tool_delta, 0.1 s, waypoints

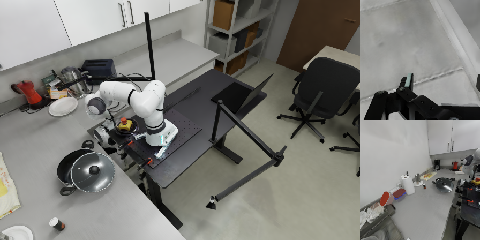R -704 1408 1064, -61 68 40, -74 -31 -60, 84. Camera 1187, 0 72 69, 100 0 0

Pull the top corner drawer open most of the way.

R494507496499497497500
